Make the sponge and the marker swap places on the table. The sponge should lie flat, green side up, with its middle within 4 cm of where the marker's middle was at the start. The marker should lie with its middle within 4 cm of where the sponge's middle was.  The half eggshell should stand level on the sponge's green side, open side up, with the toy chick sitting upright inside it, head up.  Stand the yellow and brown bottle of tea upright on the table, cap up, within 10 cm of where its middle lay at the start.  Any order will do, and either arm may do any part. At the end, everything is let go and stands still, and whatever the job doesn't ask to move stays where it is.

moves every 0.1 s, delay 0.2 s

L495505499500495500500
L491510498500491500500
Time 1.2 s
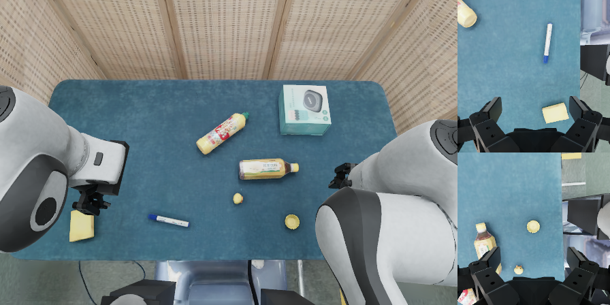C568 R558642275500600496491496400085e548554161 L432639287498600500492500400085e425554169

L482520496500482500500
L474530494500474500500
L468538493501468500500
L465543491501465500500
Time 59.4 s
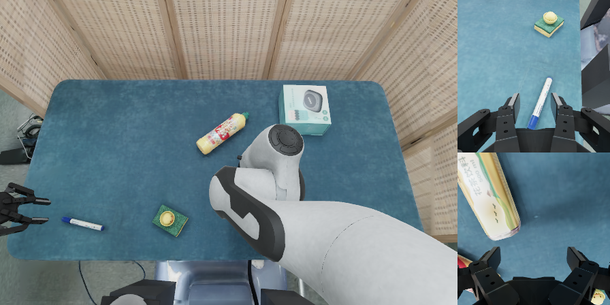C568 R513687305479598503481499402085e545550218 L372678277564576503518489402040e405551222

R554504530500483510500
R551506532500484511500
R539508528499486510500
R528509524499488509500
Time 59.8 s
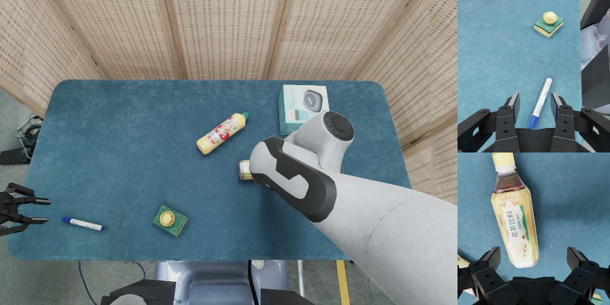C568 R533686312474596502496501400085e550551221 L372678277564576503518489402040e405551222

R511509516499492508500
R499507510499494506500
R493506506499496506500
R491504504499496505500
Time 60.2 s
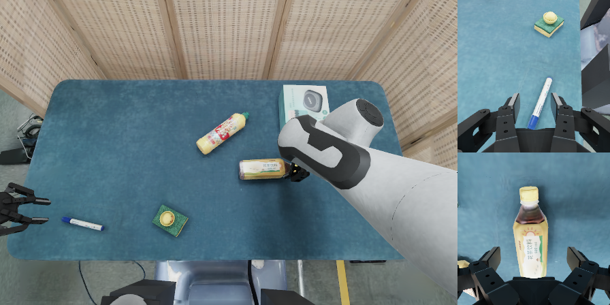C568 R543687317470595500503501400085e554552226 L372678277564576503518489402040e405551222

R491504503499497505500
R492504503499497505500
R493504503499498504500
R495503503500499503500
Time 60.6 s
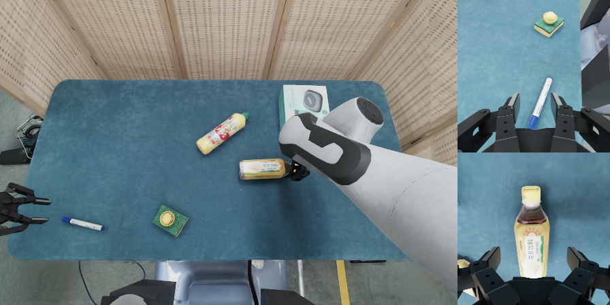C568 R542687317468595499504500400085e554553227 L372678277564576503518489402040e405551222

R497502502
hold
hold
R501498499
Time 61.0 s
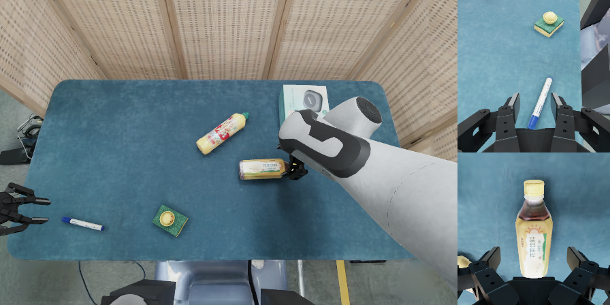C568 R540688318466594498506500400085e554554229 L372678277564576503518489402040e405551222

R501498499
R501499499
hold
hold
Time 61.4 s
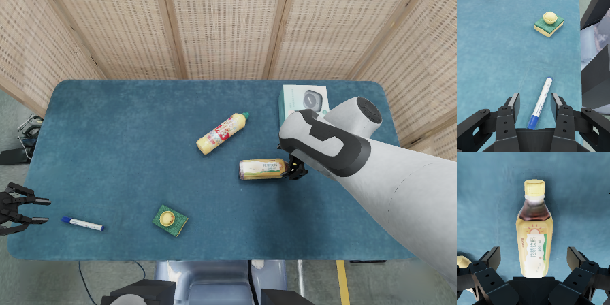C568 R540688318466594498505500400085e555554230 L372678277564576503518489402040e405551222

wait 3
R495513499
R491525498
R488534498
R491532499
R492532500
R494528502
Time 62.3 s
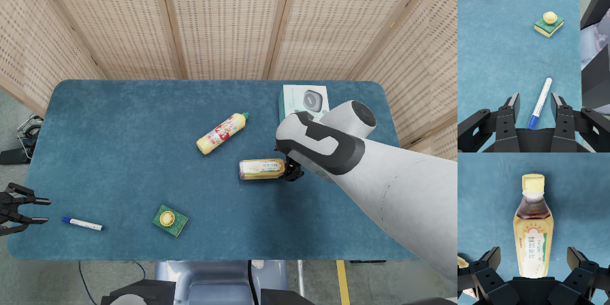C568 R537694317464593497506499400085e555556233 L372678277564576503518489402040e405551222

R494526503
R495523503
R495521503
R496518504
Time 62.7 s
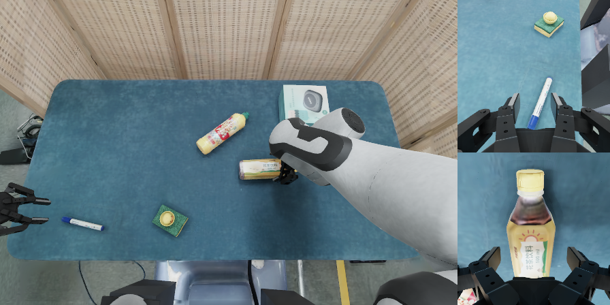C568 R535700317464593497506499400085e555558237 L372678277564576503518489402040e405551222

R496517504
R496516504
R496516505
R497515505
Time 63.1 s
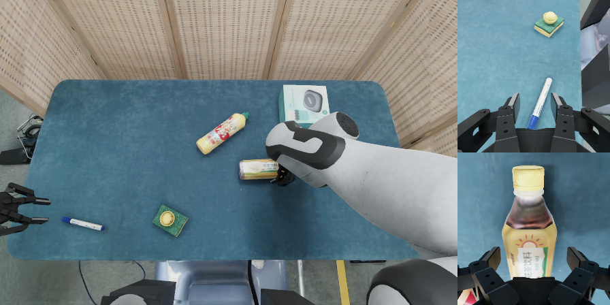C568 R534703316464593497506499400085e555559239 L372678277564576503518489402040e405551222

R498512505
R499510506
R499508506
R499507506
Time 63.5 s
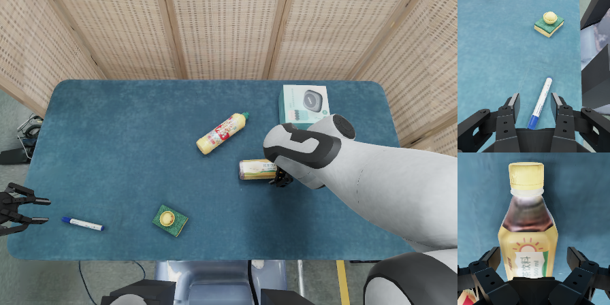C568 R534705316464593497506499400085e555560240 L372678277564576503518489402040e405551222

R499507506
R499506505
R500505503
R501503502
